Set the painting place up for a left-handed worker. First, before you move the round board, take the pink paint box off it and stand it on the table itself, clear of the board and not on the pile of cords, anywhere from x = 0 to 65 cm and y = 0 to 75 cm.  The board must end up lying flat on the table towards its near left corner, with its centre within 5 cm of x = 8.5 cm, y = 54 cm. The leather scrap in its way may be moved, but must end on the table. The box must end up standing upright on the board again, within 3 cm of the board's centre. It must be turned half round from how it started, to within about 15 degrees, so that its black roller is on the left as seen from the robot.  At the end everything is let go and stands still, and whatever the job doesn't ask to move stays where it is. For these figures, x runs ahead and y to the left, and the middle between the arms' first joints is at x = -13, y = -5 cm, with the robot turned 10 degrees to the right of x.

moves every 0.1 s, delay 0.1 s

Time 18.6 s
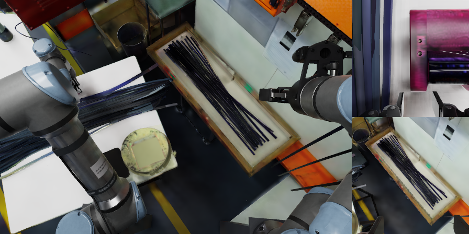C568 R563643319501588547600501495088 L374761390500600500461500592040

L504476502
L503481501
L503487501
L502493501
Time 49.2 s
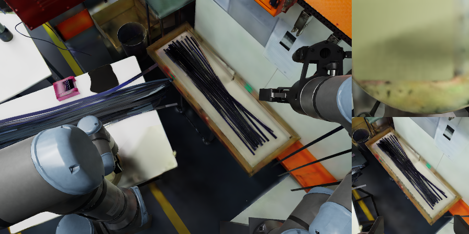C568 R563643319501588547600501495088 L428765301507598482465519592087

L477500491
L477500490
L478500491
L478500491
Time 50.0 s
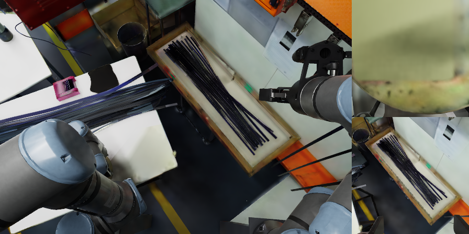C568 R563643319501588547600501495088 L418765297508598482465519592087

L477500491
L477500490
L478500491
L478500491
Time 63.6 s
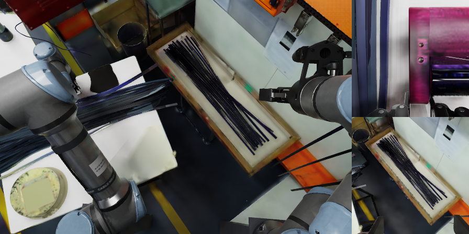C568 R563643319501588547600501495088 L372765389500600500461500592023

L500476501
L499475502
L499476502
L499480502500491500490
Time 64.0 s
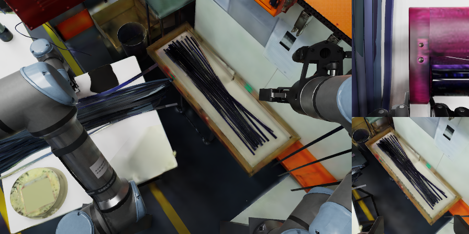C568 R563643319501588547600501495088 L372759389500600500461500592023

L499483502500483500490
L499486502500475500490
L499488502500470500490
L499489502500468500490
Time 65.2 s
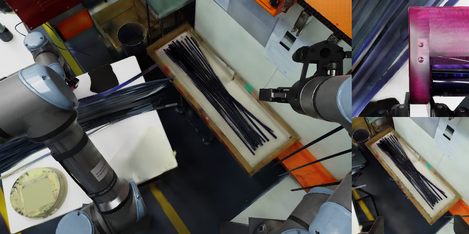C568 R563643319501588547600501495088 L372752389500600499412501547023

L500494502501482500490
L500496502501490500490
L500497502501495500490
L499498501
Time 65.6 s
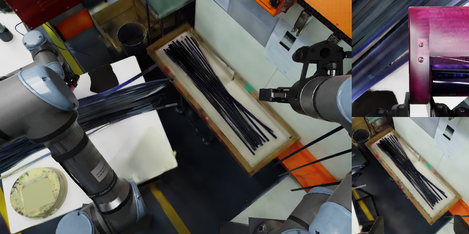C568 R563643319501588547600501495088 L372750389500600500405501530023

L499499501
hold
hold
hold
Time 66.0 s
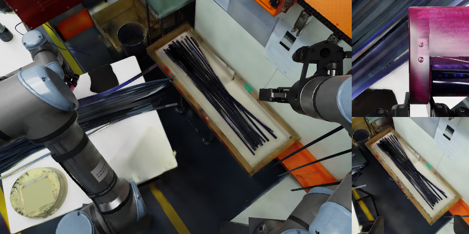C568 R563643319501588547600501495088 L372750389501600500404500529023

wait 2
L496500497499498500490
L485499487499493500490
L469497472499483500490
L449496452499472500490
L432494431500460500490
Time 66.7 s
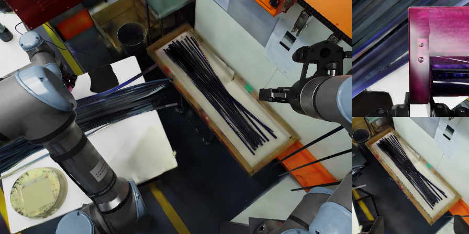C568 R563643319501588547600501495088 L368749387500600500403500523023

L419493409500449500490
L435495424500458500490
L432495409500451500490
L433495394500444500490
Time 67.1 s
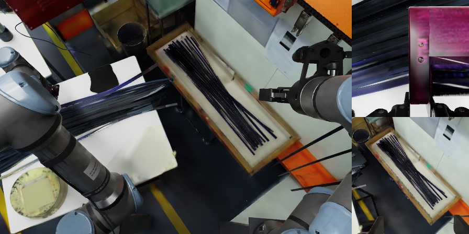C568 R563643319501588547600501495088 L351748369500600500401500488023

L447496412500454500490
L447496395500446500490
L452497382500440500490
L464498403500451500490
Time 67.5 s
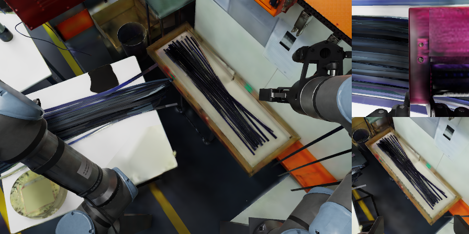C568 R563643319501588547600501495088 L337747346500600500414500448023

L468498390500444500490
L476499383500439500490
L483501372500433500490
L490501399500446500490
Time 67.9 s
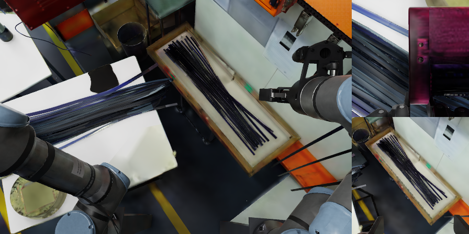C568 R563643319501588547600501495088 L328746319500600500448500415023

L498502400500445500490
L506503406500447500490
L511504408500447500490
L515505416500450500490
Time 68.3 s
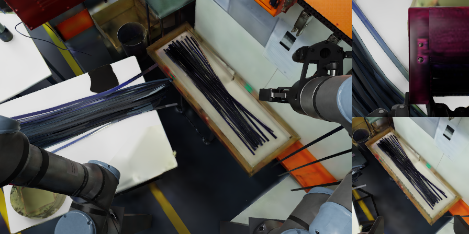C568 R563643319501588547600501495088 L326746294500600500493500400023

L516505430500457499490
L514504449500467499490
L510503467500479499490
L506501481500487500490
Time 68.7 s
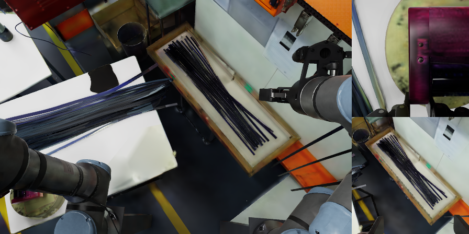C568 R563643319501588547600501495088 L329747276500600500529500404023

L503501491500494500490
L502500496500497500490
L501500498
hold
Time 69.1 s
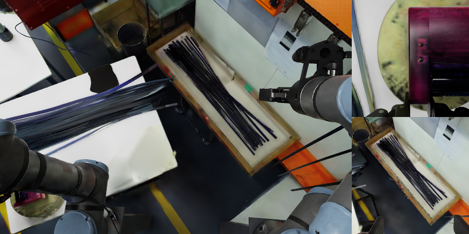C568 R563643319501588547600501495088 L330748273500600500536500407023

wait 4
L500503501
L500505501
L500507501
L500508500
L500508500
L500507500
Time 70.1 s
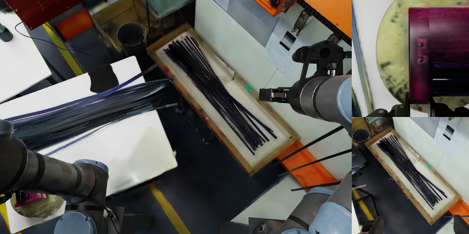C568 R563643319501588547600501495088 L331749272500600500537500407023

L500506500
L500506501
L500506501
L500505501
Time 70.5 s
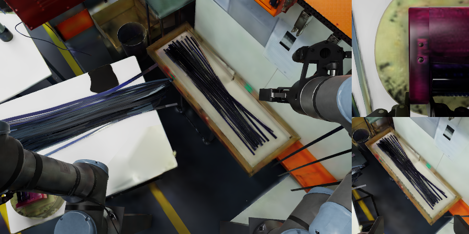C568 R563643319501588547600501495088 L331750272500600500537500407023

L500505500
L500505500
L500505500
L500505500
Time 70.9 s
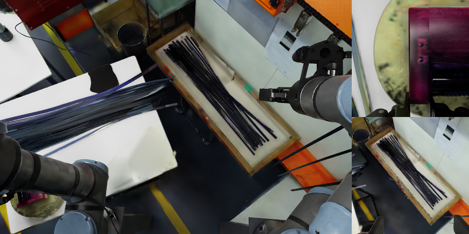C568 R563643319501588547600501495088 L331751272500600500537500407023

L499505500
L499504500
L499504501
L500504501
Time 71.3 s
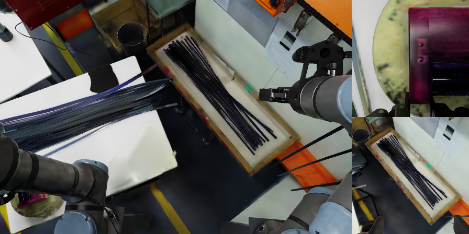C568 R563643319501588547600501495088 L331752272500600500537500407023

L500504500
L500504500
L500503500
hold
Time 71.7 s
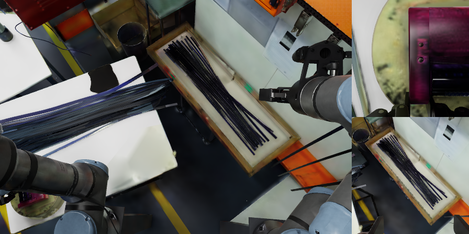C568 R563643319501588547600501495088 L331753272500600500537500407023

hold
hold
hold
L500500500500500500520
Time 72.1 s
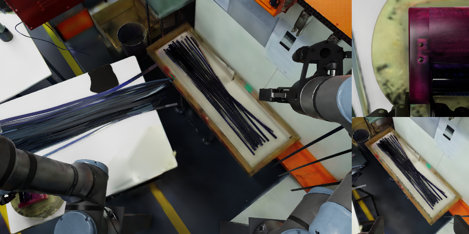C568 R563643319501588547600501495088 L331754272500600500537500407023

L500500500500500500520
L500500500500500500520
L500500500500500500520
L500500500500500500518
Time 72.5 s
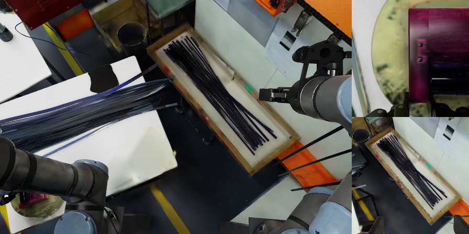C568 R563643319501588547600501495088 L331754272500600500537500407033

hold
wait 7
L498494500
L497488499
L495482499
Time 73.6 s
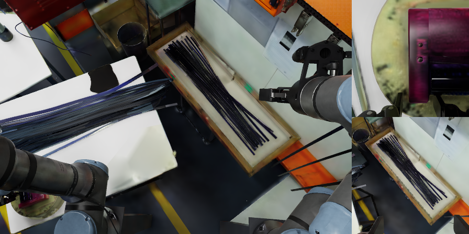C568 R563643319501588547600501495088 L331754272500600500537500407043

L494481498
L494479498500500500506
L495478498500500500506
L495477498500500500506
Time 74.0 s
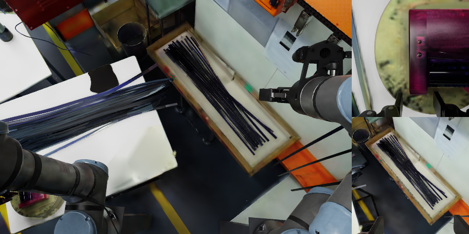C568 R563643319501588547600501495088 L330750272501600500537500407043

L496479499500500500506
L496478499500500501508
L496477499500500501506
L495476499500500501506
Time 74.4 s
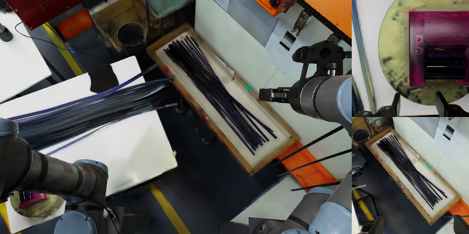C568 R563643319501588547600501495088 L329745272501600500537500407049

L495478499500500500506
L495478498500500500507
L496477498500500500505
L496476498500500500505
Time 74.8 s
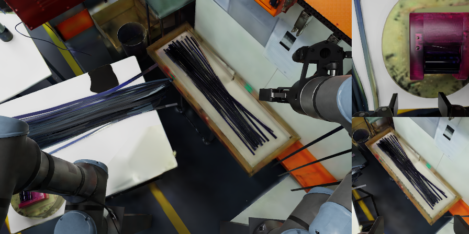C568 R563643319501588547600501495088 L328739272501600500537500407055

L496478498500500501505
L497483499
L497489499
L498493500
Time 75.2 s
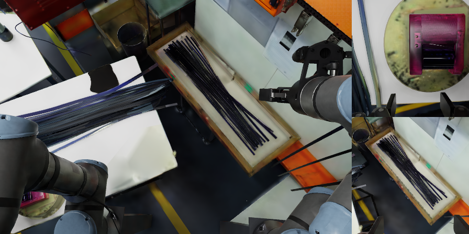C568 R563643319501588547600501495088 L328735271500600500537500407060

L498496500
L499498500
L499498500
hold
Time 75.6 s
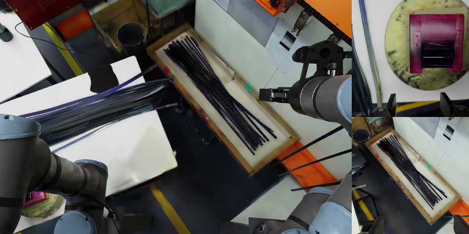C568 R563643319501588547600501495088 L327734271500600500537500407060

hold
hold
hold
hold
hold
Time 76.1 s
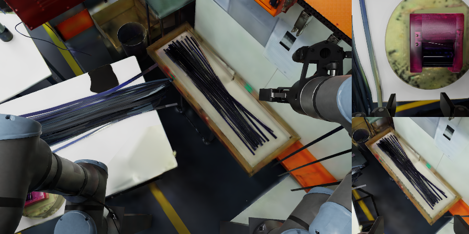C568 R563643319501588547600501495088 L327733271500600500537500407060

hold
hold
hold
hold
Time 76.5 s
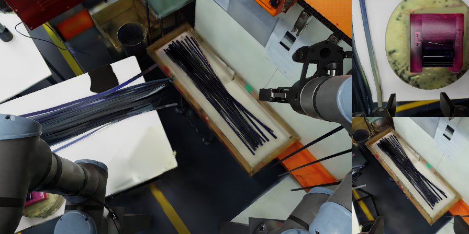C568 R563643319501588547600501495088 L327733271500600500537500407060

hold
hold
hold
hold
